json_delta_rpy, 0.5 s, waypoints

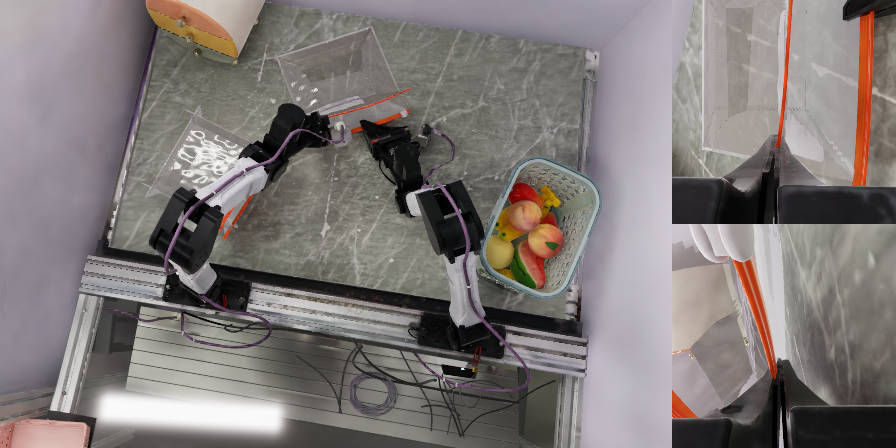R 477 -4 25, 85 47 -24, -21 -11 -97, 2. L 442 111 105, 70 -48 -52, -71 -39 -59, 2. Camera -52 -11 1371, 19 3 -98, 17 -99 0

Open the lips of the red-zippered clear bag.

{"right": {"position": {"x": 6.1, "y": 0.6, "z": 6.8}, "rotation": {"roll": -8.5, "pitch": 14.4, "yaw": -1.8}, "grip": 0.00}, "left": {"position": {"x": -6.3, "y": -2.2, "z": 29.9}, "rotation": {"roll": 5.5, "pitch": -10.7, "yaw": -0.3}, "grip": 0.00}}
